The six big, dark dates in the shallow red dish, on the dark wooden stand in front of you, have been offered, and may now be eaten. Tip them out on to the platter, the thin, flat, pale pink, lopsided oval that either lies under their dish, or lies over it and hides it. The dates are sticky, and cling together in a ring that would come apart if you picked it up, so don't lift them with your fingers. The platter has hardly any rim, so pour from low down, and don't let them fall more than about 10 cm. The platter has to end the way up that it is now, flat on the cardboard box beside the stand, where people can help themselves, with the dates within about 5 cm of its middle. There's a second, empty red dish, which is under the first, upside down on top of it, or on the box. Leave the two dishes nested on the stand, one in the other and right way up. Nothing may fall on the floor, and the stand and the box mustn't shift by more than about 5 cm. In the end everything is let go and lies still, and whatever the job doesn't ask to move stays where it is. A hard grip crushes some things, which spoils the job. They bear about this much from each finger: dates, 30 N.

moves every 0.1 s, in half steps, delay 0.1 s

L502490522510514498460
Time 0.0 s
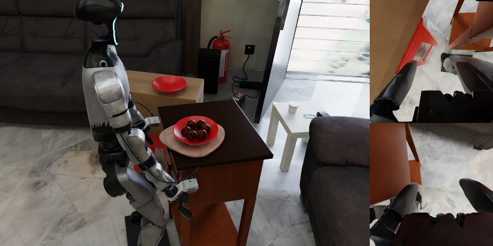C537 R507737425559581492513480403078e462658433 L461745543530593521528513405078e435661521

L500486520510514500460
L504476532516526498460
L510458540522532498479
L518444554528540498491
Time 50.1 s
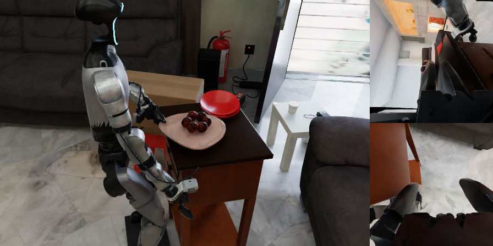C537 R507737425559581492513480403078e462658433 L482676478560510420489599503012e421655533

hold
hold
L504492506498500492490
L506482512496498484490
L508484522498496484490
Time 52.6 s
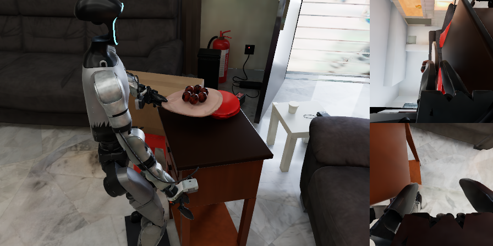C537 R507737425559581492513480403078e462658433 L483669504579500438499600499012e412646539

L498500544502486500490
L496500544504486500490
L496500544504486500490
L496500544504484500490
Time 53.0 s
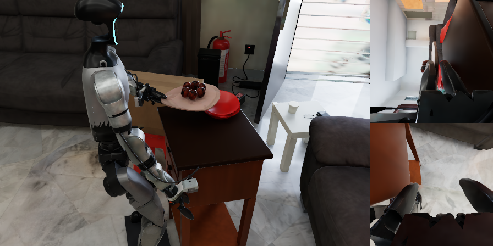C537 R507737425559581492513480403078e462658433 L482668509583500444500600499012e410644540

L496500544502484500490
L496502544504484500490
L494502546504486500490
L496502540504488500490
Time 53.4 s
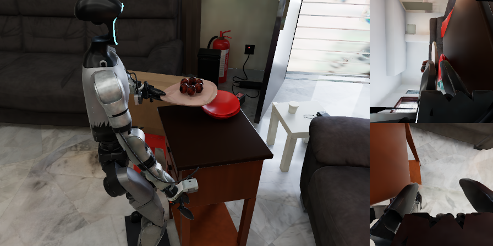C537 R507737425559581492513480403078e462658433 L481668515587499451500600498012e408642540

L494504540504486500490
L494504540504484502490
L492504544504482502490
L492504546504484500490
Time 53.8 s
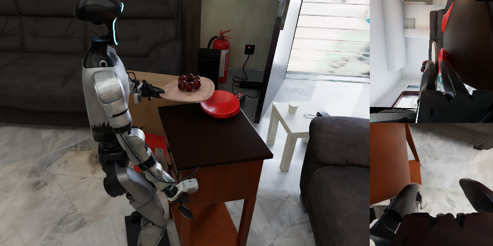C537 R507737425559581492513480403078e462658433 L480668520591499458500600498012e406641540

L492502546504484500490
L492504546504484502490
L492506544504482502490
L492508544506482502490
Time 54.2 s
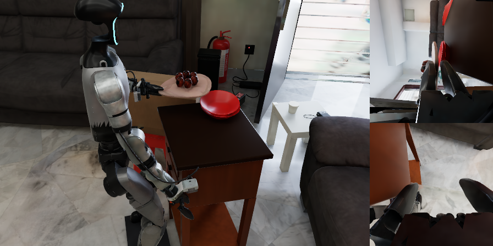C537 R507737425559581492513480403078e462658433 L479668526594499466500600497012e404640539

L492510546506482502490
L490510546504482502490
L490510546504482502490
L490508538504484502490
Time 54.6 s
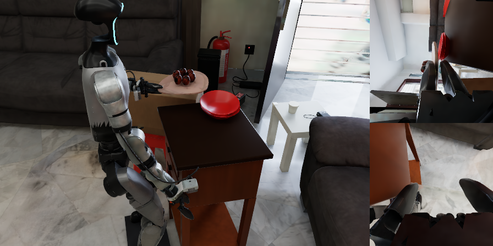C537 R507737425559581492513480403078e462658433 L478669532597499475500600497012e403639538

L492510538504484502490
L492512540504484502490
L490516544504482502490
L488516544506482502490
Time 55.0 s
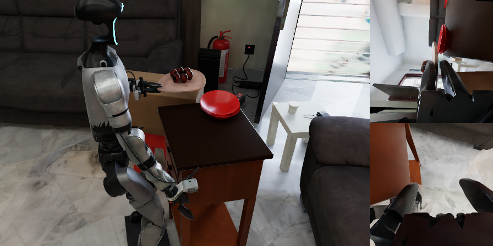C537 R507737425559581492513480403078e462658433 L477671537599499484500600496012e402640537

L488516544504480502490
L492512536504486502490
L492514534504486504490
L490516536506484504490
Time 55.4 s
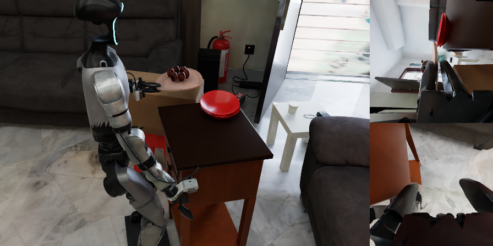C537 R507737425559581492513480403078e462658433 L476673542600499493501600496012e402641536

L490518540506482502490
L490520542506480502490
L490520542504482504490
L490516532504486504490
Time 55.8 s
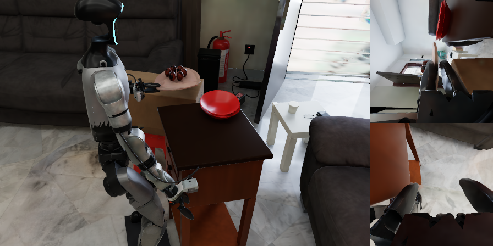C537 R507737425559581492513480403078e462658433 L475675546600499503501600496012e402643535

L490516532506486504490
L490518534506486504490
L490522540506482504490
L488522540504482504490
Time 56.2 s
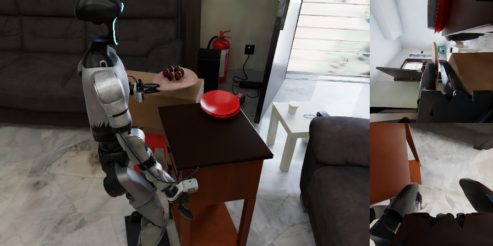C537 R507737425559581492513480403078e462658433 L474678550599499511501600496012e403644534

L486524538504480504490
L488516528504488504490
L490516530504488506490
L490518532504486506490
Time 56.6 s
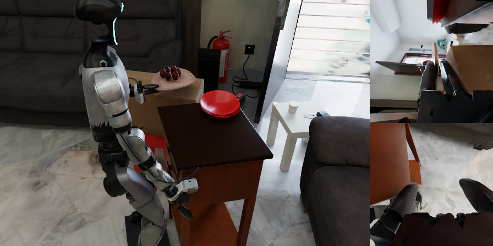C537 R507737425559581492513480403078e462658433 L473681555598499521502600496012e404647532

L488524536504482506490
L486526538506480506490
L486524538506482506490
L486522538506482506490
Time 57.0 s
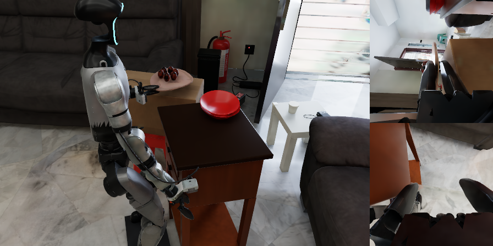C537 R507737425559581492513480403078e462658433 L473684559595500530501600496012e406649531

L484524538504482506490
L484524538504482506490
L484522536504482506490
L486520534506484506490
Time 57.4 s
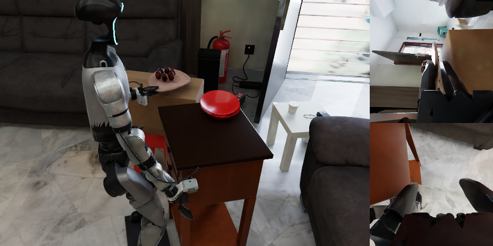C537 R507737425559581492513480403078e462658433 L472688563592501539501600495012e408651531

L486514526506488506490
L488514522504492506490
L488514520504492506490
L488518522504492506490
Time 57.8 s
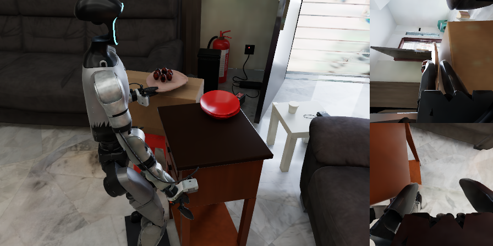C537 R507737425559581492513480403078e462658433 L471690566589501546501600496012e411653530

L488518520504492506490
L488516518504494506490
L488516514504494508490
L490514514504496506490
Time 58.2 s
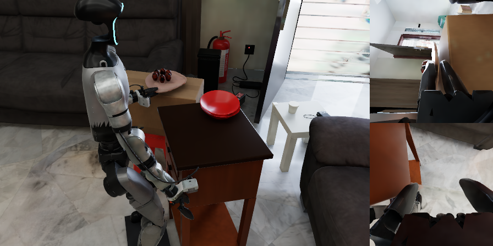C537 R507737425559581492513480403078e462658433 L471692569587501550501600496012e413654530

L492512512504496506490
L492512512504498506490
L490514508504500508490
L492514508504500508490
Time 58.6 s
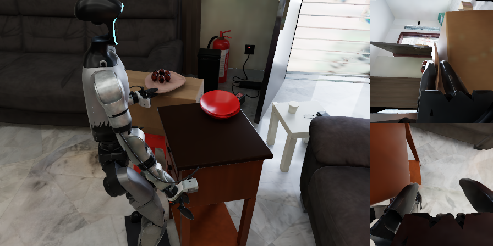C537 R507737425559581492513480403078e462658433 L471694570585501552501600496012e415655530

L492514504504502506490
L494514504504502506490
L492514504504502508490
L490516502502502508490
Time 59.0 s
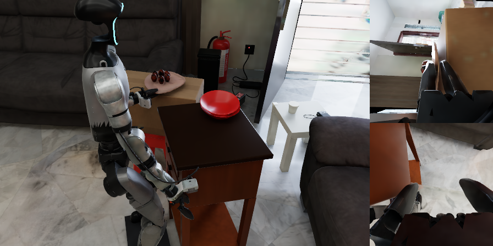C537 R507737425559581492513480403078e462658433 L470695570584500554502600496012e418656530

L492514504504502508490
L494514504504502508490
L492514504504502508490
L492516502502502508490
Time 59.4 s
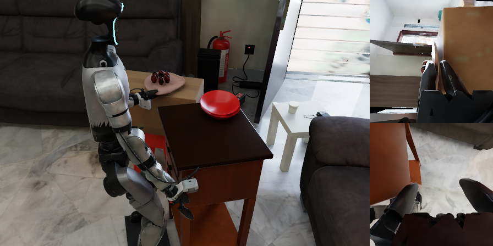C537 R507737425559581492513480403078e462658433 L470697571584500554502600496012e421656530

L490512504504504508490
L490510504504504508490
L490508502504504510490
L490506502502502510490e490498502
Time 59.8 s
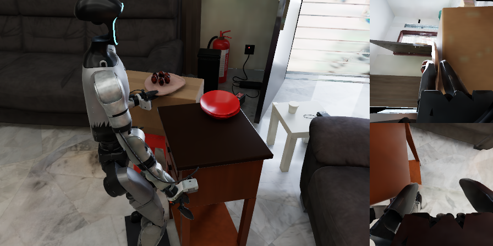C537 R507737425559581492513480403078e462658433 L471697571584500554502600496012e425657531

L492506502502504508490
L494504508502502506490e502498504
L492506506502500506490
L490504502502500506490
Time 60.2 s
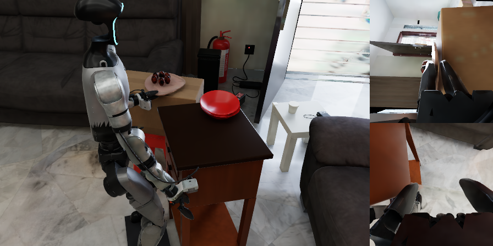C537 R507737425559581492513480403078e462658433 L470698571585501553500600497012e425656531

hold
hold
hold
hold
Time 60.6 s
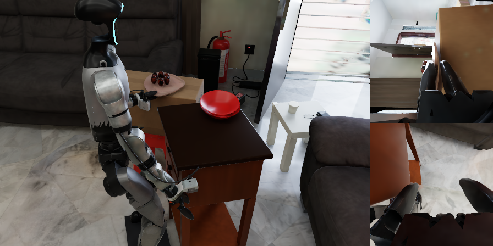C537 R507737425559581492513480403078e462658433 L469698571585503553498600497012e423656531

hold
L500500500500500500515
L500500500500500500515
L500502498500502500512
hold
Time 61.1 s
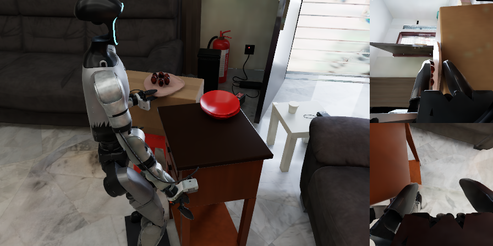C537 R507737425559581492513480403078e462658433 L469698571585502553499600498025e424656531

L500506498
L498504496
L500504496e490500498
L494502488e464500490
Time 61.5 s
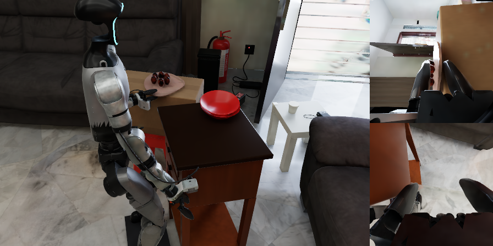C537 R507737425559581492513480403078e462658433 L469698571585501553499600498025e425656531

L486502480e448500482
L484498474
L492494478
L492494480
